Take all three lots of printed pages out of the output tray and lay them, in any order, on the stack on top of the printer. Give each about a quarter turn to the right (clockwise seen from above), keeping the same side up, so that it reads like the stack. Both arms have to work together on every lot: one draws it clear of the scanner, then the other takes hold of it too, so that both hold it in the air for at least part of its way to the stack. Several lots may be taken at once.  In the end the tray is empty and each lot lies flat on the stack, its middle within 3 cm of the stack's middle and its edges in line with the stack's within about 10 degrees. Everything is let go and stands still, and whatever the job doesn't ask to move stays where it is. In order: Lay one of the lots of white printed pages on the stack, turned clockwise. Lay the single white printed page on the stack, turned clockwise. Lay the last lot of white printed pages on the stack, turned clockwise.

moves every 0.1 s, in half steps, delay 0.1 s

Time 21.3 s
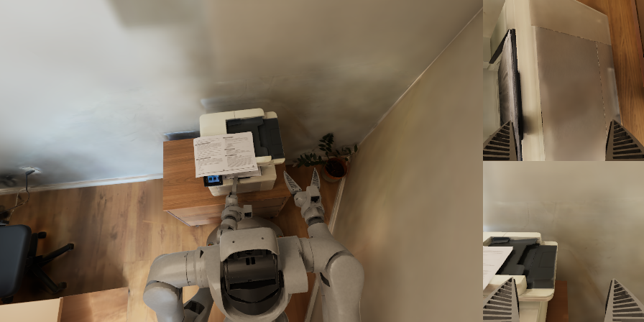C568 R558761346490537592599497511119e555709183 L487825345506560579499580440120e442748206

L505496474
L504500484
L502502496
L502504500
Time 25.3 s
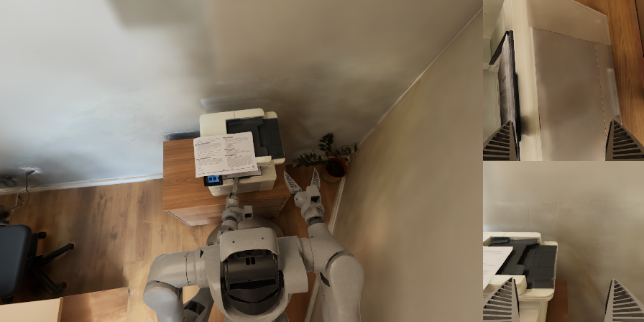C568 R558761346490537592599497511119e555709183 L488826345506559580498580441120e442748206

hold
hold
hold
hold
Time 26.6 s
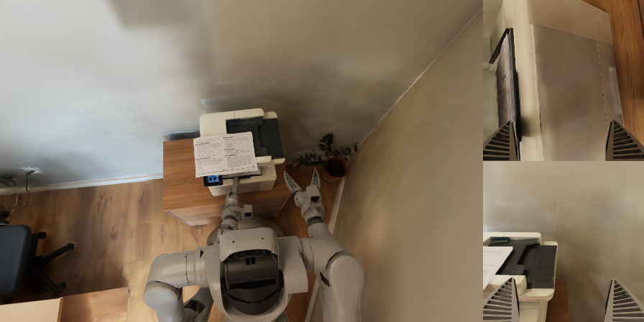C568 R558761346490537592599497511119e555709183 L487826346506559580498581441120e442748207

L501504506
L501504506
L501504506
L502504504
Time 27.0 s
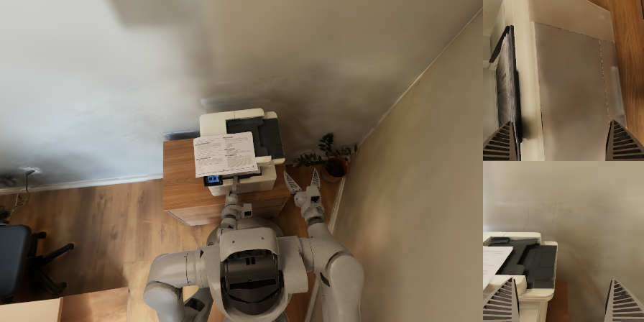C568 R558761346490537592599497511119e555709183 L487826348506559580498581441120e443749208

L502504502
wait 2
L502502498
L502502498
L502502498
L502502498
L502502498
L502502498
L502502498
L502502498
L502502498
L502502498
L502504498
L502506498
L502506498
L502506498
L503506494
L503504492
L503504490
L504504486
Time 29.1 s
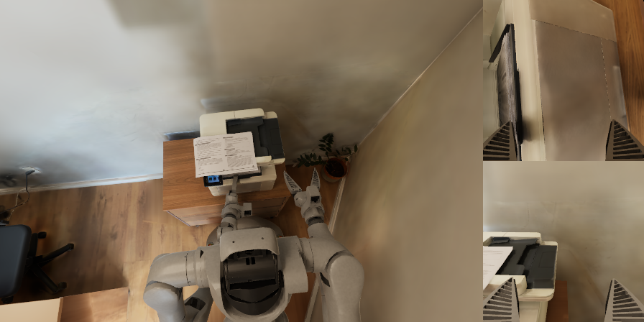C568 R558761346490537592599497511119e555709183 L487827349506559580498581441120e443749209

L504504482
L504504480
L504502480
L504502480
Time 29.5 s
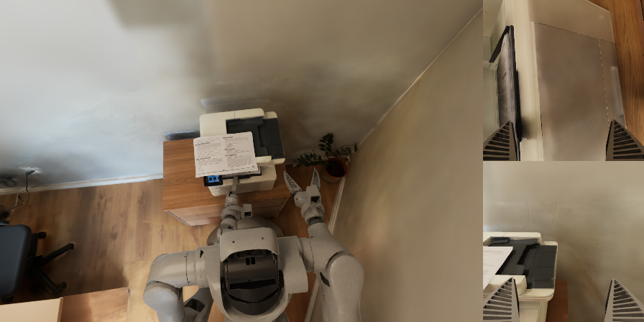C568 R558761346490537592599497511119e555709183 L487827347506559581499581441120e442748208

L506502483
L506504485
L505502489
L505502492
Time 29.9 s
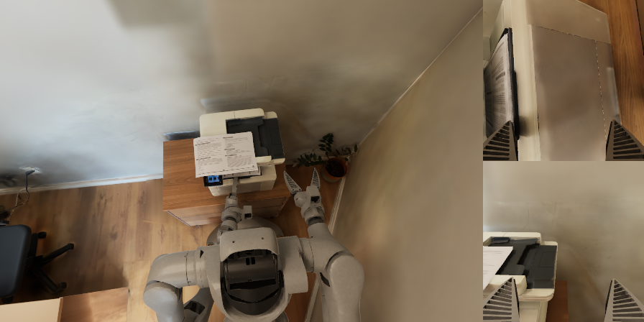C568 R558761346490537592599497511119e555709183 L487827345506559580499581441120e442748206

L505502492
L503502492
L503502494
L505502494
L505502494
L505502494
L505502494
L505502494
L505502494
L505502494
L505502494
L504500496
L504500500
L504498500
L504496500
L504496500
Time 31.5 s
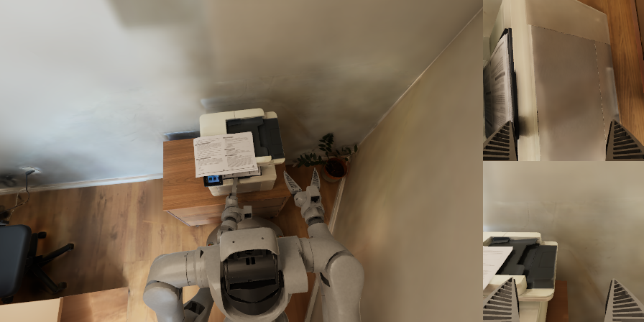C568 R558761346490537592599497511119e555709183 L487827345506559580499580440120e442748206

L504494500
L504496504
L503496506
L503496508
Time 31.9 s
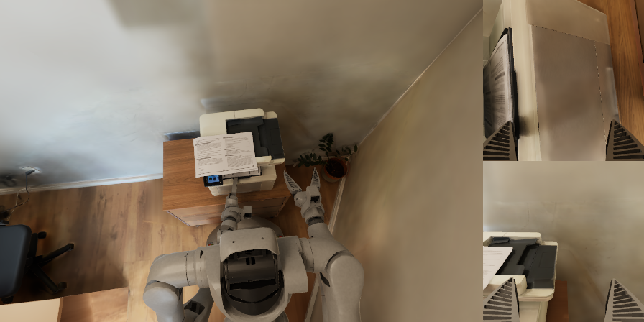C568 R558761346490537592599497511119e555709183 L487826345506560580499580440120e442748206

L503496510
L503498512
L501498512
L501498510
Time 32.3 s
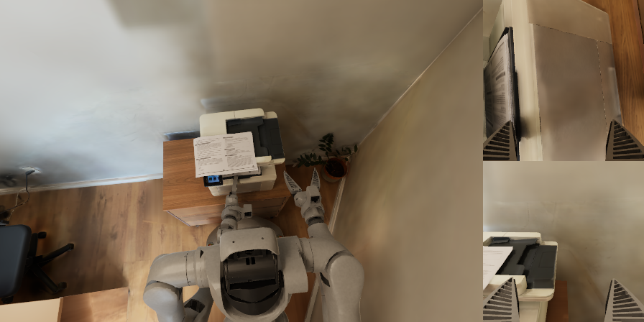C568 R558761346490537592599497511119e555709183 L487827346506560580499580440120e442748207

L501498510
L501498506
L502498504
hold
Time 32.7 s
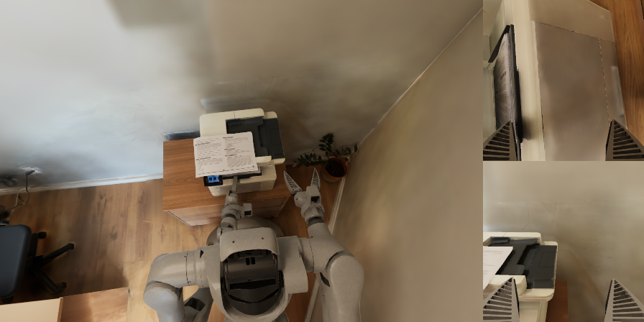C568 R558761346490537592599497511119e555709183 L487826348506560580498580440120e442749208

hold
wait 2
L502502500
L502508500
L502506500
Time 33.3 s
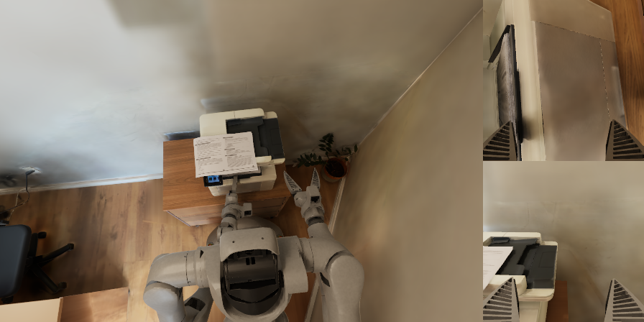C568 R558761346490537592599497511119e555709183 L487827348506560580498580440120e443749209

L502506498
L500500498
L500500496
L501498494
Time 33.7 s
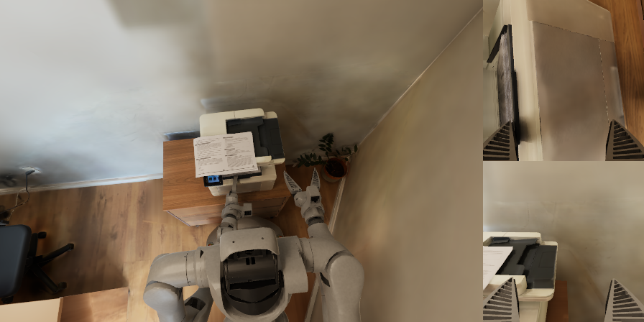C568 R558761346490537592599497511119e555709183 L487827348506560580498580440120e443749209

L501498490
L501498488
L502498486
L504498486
L504498484
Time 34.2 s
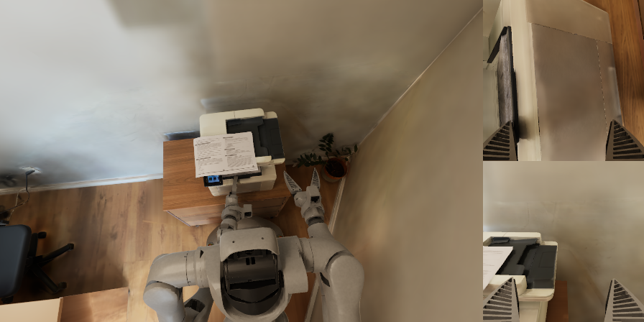C568 R558761346490537592599497511119e555709183 L487827347506560580499580440120e443748207

L504498486
L504498486
L503496492
L502494496
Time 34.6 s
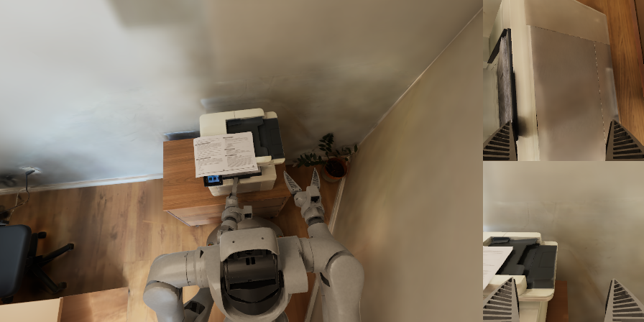C568 R558761346490537592599497511119e555709183 L487827345506560580499580440120e442748206

L502494498
L502492500
L502490502
L502490504
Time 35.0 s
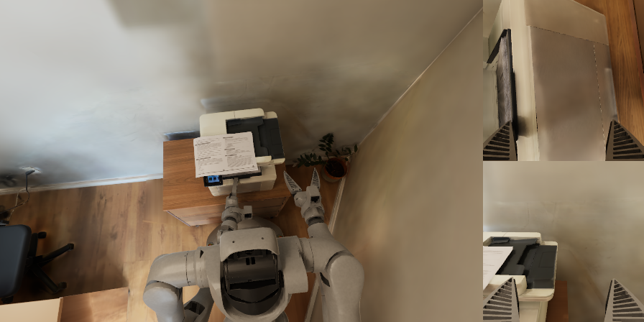C568 R558761346490537592599497511119e555709183 L487827345506560580499580440120e442748206

L501490506
L501490510
L500492514
L500492516
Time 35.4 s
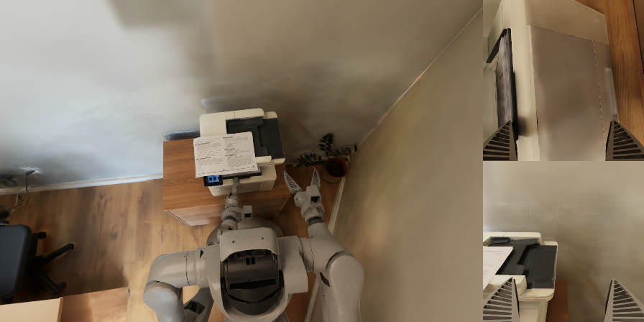C568 R558761346490537592599497511119e555709183 L487827345506560579499580439120e442748206

L500494514
L498494514
L498496514
L498496514
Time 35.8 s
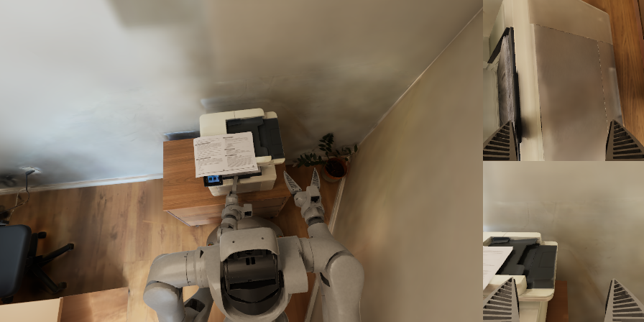C568 R558761346490537592599497511119e555709183 L487826347506560580499580440120e443748208

L499496512
L499496510
L499496506
L500496504
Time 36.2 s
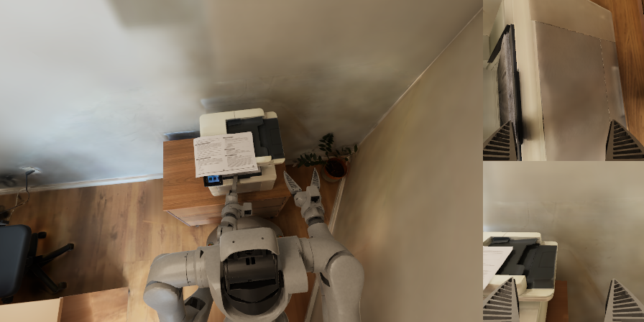C568 R558761346490537592599497511119e555709183 L487827349506560580498580440120e443749209

L502496504
L502496504
L500494504
L500494504
L500496502
L500496502
L500496502
L500496502
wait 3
L501496494
L501494488
L502488486
L501482488
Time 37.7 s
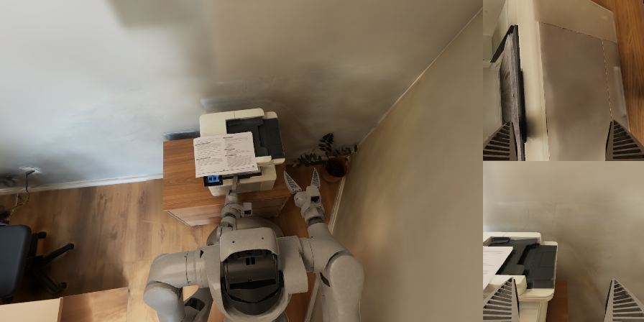C568 R558761346490537592599497511119e555709183 L487825349506560580499580440120e443749208

L499486494490500501500
L498494500482500502500
L501488510480500502500
L501486512478500502500
